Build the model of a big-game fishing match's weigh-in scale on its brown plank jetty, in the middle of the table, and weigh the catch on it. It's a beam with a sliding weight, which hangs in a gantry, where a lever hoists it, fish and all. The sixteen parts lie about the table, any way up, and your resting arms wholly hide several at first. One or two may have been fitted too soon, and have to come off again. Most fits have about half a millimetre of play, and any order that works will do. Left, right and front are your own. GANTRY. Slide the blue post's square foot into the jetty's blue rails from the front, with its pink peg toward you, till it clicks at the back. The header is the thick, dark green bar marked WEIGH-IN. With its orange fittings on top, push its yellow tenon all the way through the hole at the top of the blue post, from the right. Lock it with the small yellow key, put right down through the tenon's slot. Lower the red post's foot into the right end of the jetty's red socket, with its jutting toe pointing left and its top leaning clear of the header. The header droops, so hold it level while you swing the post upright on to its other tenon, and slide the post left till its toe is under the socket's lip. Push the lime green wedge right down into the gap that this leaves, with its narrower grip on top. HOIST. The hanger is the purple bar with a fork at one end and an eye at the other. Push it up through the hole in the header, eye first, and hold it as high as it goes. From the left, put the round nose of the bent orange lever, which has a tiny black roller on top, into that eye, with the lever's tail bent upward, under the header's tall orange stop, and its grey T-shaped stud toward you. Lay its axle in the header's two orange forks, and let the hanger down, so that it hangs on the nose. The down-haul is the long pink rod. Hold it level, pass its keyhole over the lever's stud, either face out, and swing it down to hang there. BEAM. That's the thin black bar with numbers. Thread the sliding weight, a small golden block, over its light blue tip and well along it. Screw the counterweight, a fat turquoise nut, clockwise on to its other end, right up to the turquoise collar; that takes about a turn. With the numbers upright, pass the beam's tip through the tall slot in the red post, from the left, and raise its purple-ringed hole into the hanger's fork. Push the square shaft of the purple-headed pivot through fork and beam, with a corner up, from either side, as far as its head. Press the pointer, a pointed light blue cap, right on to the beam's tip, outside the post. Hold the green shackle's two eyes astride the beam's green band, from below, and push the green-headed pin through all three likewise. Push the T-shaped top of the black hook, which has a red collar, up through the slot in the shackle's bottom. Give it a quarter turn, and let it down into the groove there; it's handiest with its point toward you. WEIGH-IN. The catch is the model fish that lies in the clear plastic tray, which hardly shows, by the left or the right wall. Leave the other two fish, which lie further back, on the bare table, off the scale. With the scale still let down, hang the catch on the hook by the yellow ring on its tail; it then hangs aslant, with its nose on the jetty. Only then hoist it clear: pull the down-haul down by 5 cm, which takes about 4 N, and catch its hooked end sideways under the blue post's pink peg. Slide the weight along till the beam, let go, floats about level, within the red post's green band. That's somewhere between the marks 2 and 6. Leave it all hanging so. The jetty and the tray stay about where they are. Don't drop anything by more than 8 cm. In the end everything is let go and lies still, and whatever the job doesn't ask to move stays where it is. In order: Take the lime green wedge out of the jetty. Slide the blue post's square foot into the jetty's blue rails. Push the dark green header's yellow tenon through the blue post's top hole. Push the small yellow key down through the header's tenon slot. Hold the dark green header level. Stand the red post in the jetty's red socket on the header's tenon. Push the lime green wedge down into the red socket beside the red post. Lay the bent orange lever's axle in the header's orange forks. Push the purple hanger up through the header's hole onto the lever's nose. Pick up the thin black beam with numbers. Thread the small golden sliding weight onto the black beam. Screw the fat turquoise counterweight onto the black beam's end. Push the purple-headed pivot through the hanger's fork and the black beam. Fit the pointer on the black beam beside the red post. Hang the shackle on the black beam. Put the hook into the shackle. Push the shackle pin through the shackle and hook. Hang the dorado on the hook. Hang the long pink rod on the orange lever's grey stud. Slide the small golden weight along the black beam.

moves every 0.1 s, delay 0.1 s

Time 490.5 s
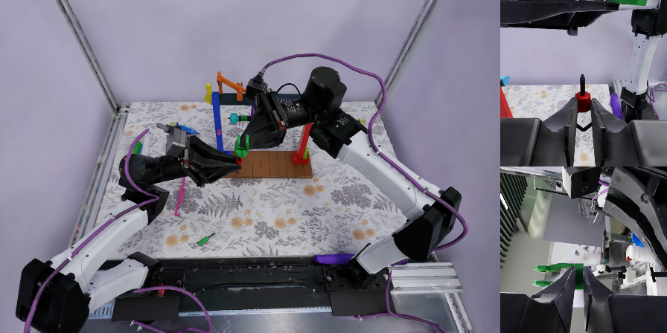C555 R495606339406497465492599511010 L496627342595468504506506400014

L500473484505505496490
L499472489504503496490
L498472492503501497490
L498474493502501497490
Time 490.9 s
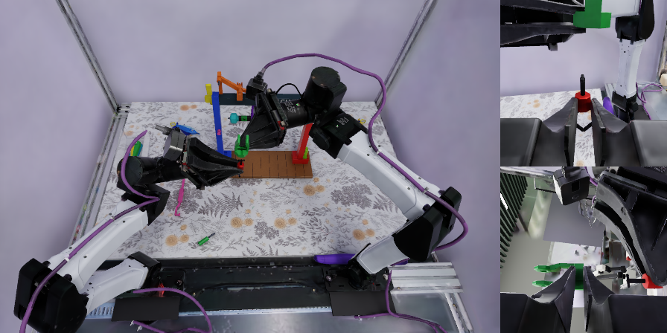C555 R495606339406497465492599511010 L497623338594466498502510401014

L499476494
L500478496
L501480497
L500483499
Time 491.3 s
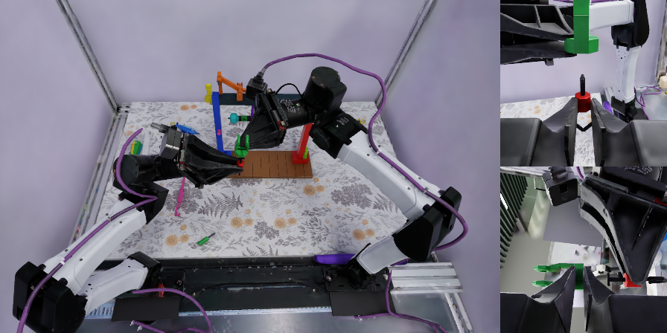C555 R495606339406497465492599511010 L497619337594465496500512401014

L499486500
L499487501
L499487500
L499487500
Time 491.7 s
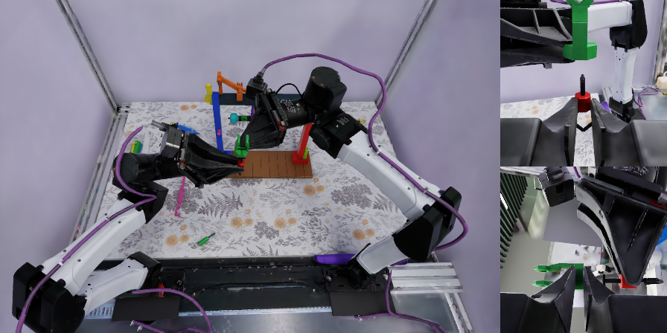C555 R495606339406497465492599511010 L497619336594466496500511401014

L499487500
L498488500
L499492501
L499496502
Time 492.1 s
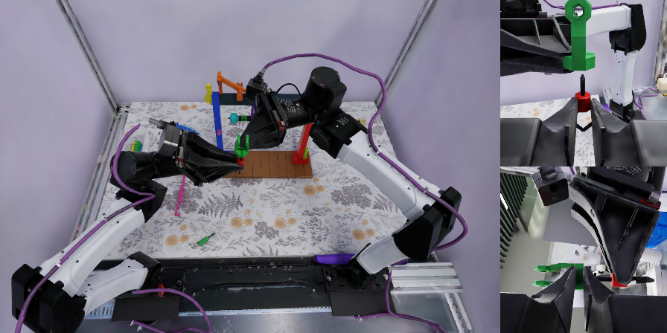C555 R495606339406497465492599511010 L497616336594465496500513401014

L500499503
L500500503
hold
hold
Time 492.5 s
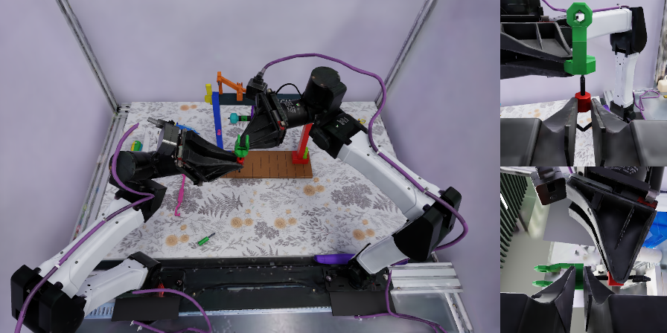C555 R495606339406497465492599511010 L497616336593464497501512401014

hold
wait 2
L500498501502501500490
L499495501504501500490
L499495501504501500490
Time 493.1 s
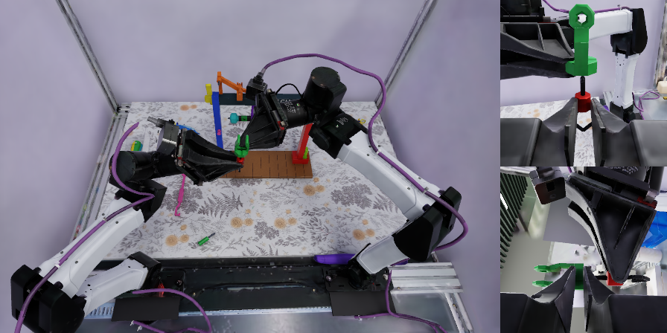C555 R495606339406497465492599511010 L497616337593464497501511401014

L499495499504501500490
L498496498504501500490
L498498498503501500490
L498498498503501500490
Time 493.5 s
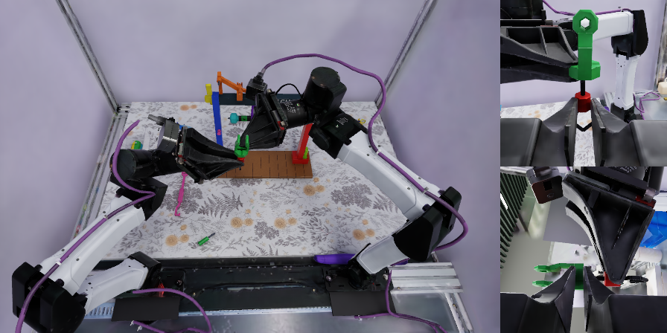C555 R495606339406497465492599511010 L497615337593464497501511401014

L498498498503501500490
L499499499503501501490
hold
hold
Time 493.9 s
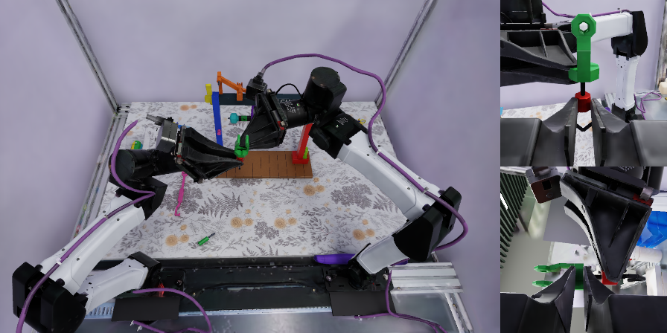C555 R495606339406497465492599511010 L497614337593464496500513401014

hold
hold
hold
hold
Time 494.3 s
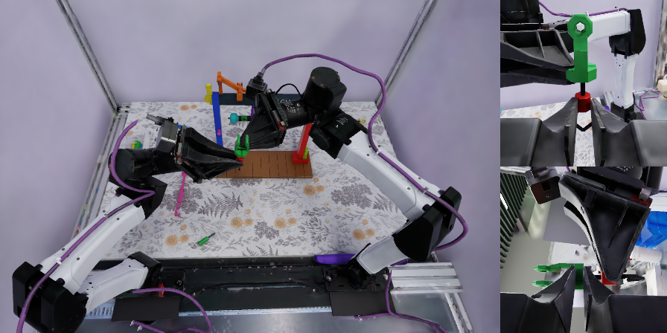C555 R495606339406497465492599511010 L497614336593464494499514401014

hold
L500500500
L500499500
hold
L500498500
L501497500
L501497500
L501497499499500499490
L501497499
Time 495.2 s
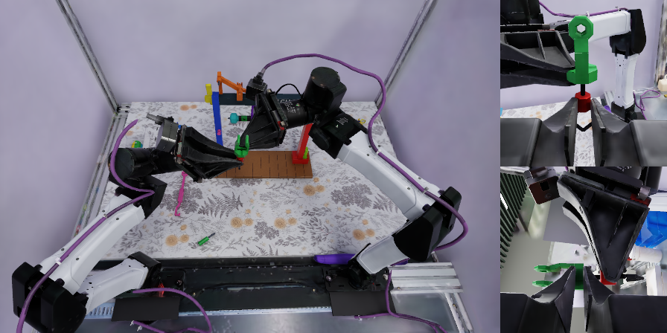C555 R495606339406497465492599511010 L497614336593465495500514401014

L501496499
L501494498
L501492498
L501491498
L501493498
L502494498
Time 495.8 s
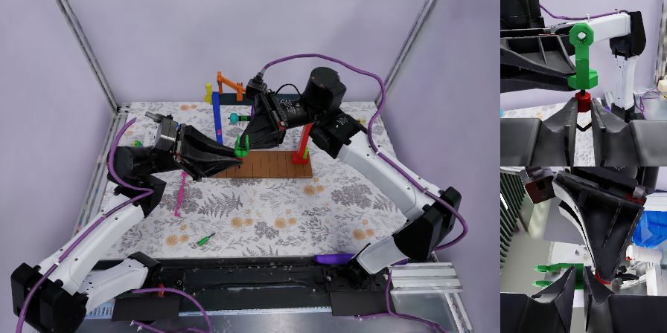C555 R495606339406497465492599511010 L497612336593465495500514401014

L502494498
L502494498
L501494499
L501494499
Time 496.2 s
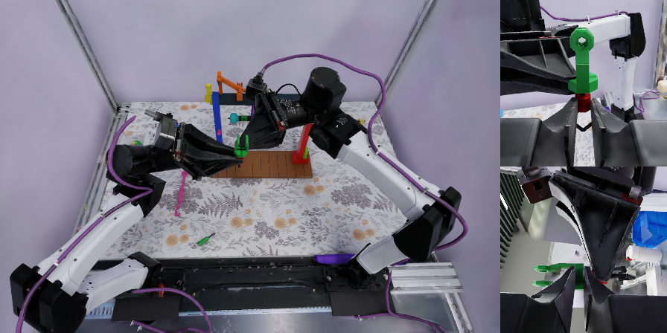C555 R495606339406497465492599511010 L497611336593465495500514401014

L501495499
L501496499
L501496499
L501496499
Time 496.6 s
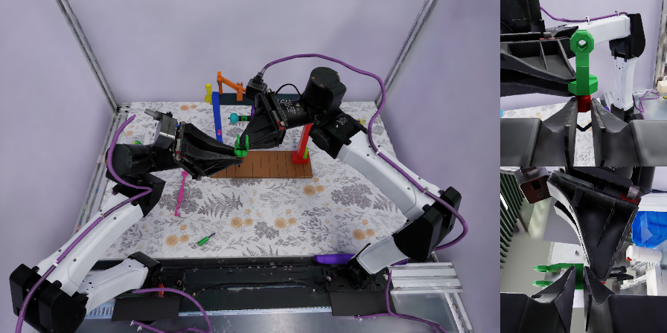C555 R495606339406497465492599511010 L497611336593465495500514401014

L501496499
L501497500
L500498500
L500498500
L500498501
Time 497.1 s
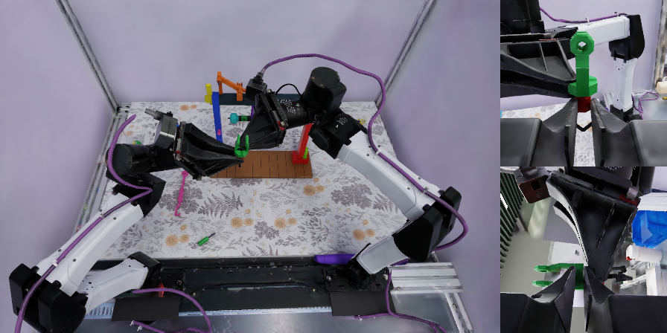C555 R495606339407496465492599511010 L497611336593464495499513401014

L500498501
L500498501
L500498501
L499498501
L499498501
L499498501
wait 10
R500500500500503500492 L500499499501495500490
R500501501500506501492 L500499499501490500490
R501501500500508501492 L500500500501485500490
R500502501499509501492 L499501500501483500490
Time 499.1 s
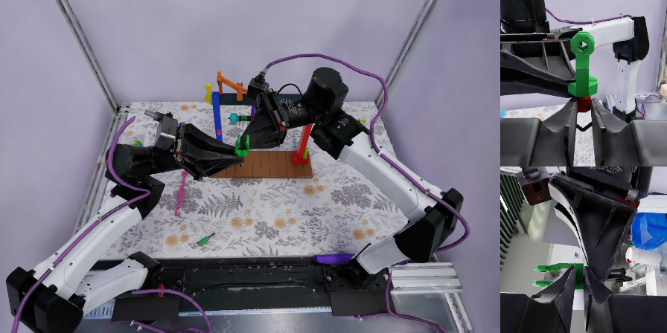C555 R496605339405496468492599512010 L498610335593464500505512401014

R499503503499509501492 L498502503502482500490
R498504504499509501492 L497503504503482500490
R498503504499509501492 L498504504504482500490
R498503503498509501492 L499504504504481500490
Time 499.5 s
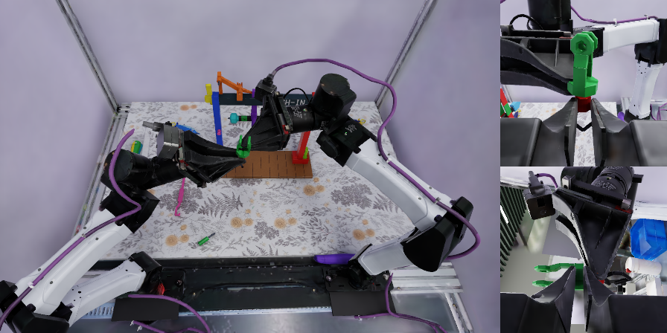C555 R496606339403495477492599512010 L498610335591463516521511403014

R497503503498510501492 L499504504505481500490
R497503503498510501492 L499506505504481500490
R496503504498510501492 L499506505505481500490
R496504504498510501492 L499506505505481501490
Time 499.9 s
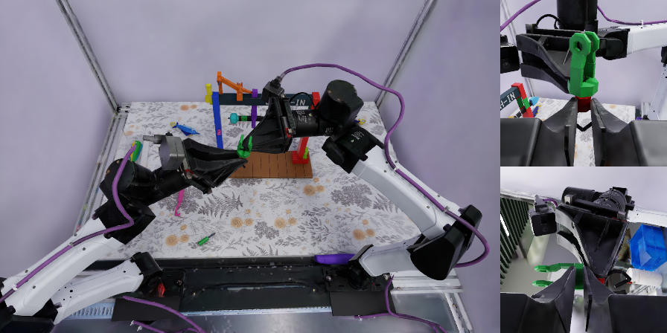C555 R497605339401493485491599512010 L498610335587461531538511408014

R496505504498510500492 L499507505505482501490
R496506504498510500492 L499508504505482501490
R496506504498510500492 L499508504505482501490
R496507504498509500492 L500508503505482501490
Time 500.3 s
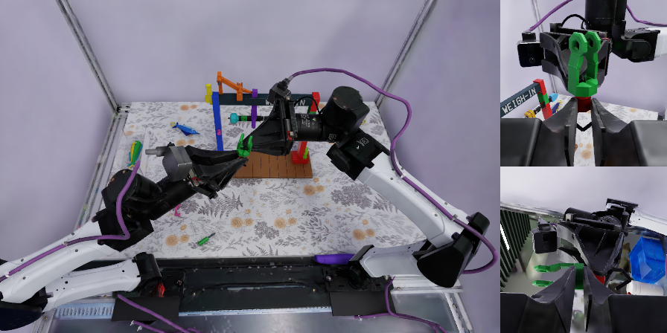C555 R498605339401491494491599512010 L498610335580460545554513417014

R496505504498510500492 L499506503505483499490
R496504505499510501492 L497503503505483498490
R497503506499512501492 L495500503505483496490
R498502508500513501492 L496499503505482496490
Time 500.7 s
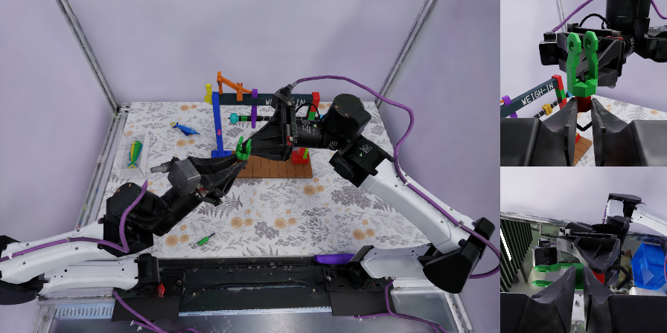C555 R497606338400491501491599510010 L498610333572459556566515426015

R498502508501513501492 L496498504505482496490
R499502508501513501491 L496499504505482496490
R499503507501513501491 L496499504505482496490
R499504506501512500491 L496500503505482496490
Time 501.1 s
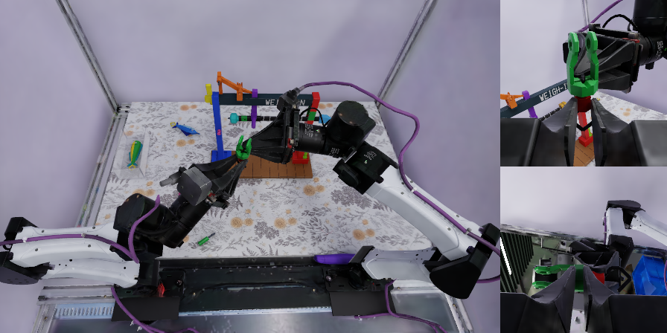C555 R498605339401490511491599510010 L498610334560457567578515439015

R498503505501509500491 L496499502505488497490
R497503503502505500491 L496500501505493498490
R496503501502502499491 L498502499505498500490
R497503500 L500501498505501500490
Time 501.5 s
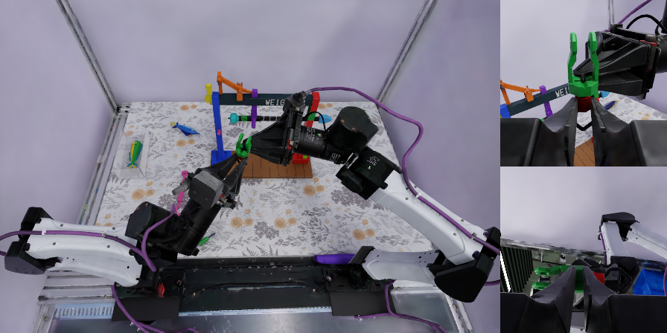C555 R498606340402490519491599509010 L498610335551456574585513449014

R498502499503500499492 L501501497505502500490
R498502499503500499492 L502501497505502500490
R498501499 L501500497505502500490
L502499498504502501490
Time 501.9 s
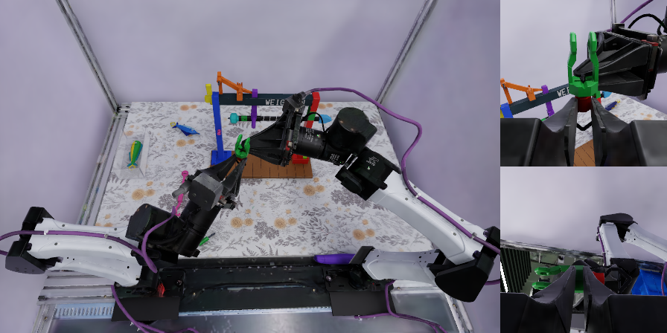C555 R498606340402490519492599511010 L498611335550454573585513450014

L502499498503502501490
L502499498502502501490
L502498498502502501490
L502499498
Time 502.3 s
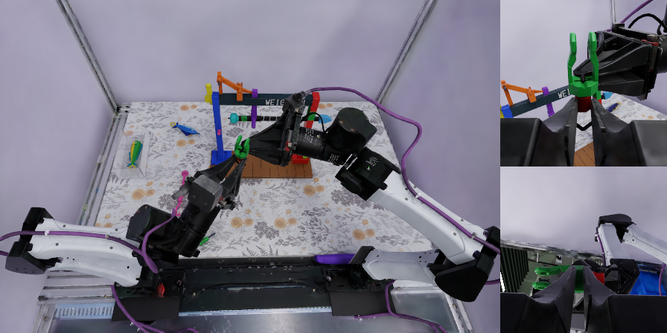C555 R498606340402490519492599512010 L498611335550453573585514450014

L502499498
L502499498
L502499498
L502499498
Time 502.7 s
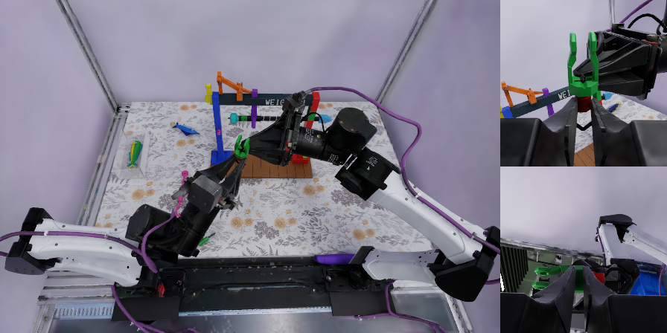C555 R497606340402490519492599513010 L498611335551453572585515450014

L503500498
L503500499
L502499499
L503500499
L503500499
L502500499
L502500499
L502500499
L502500499
L501500499
R500500500500500500492 L501501500
L500502500
L499503500
L500503500
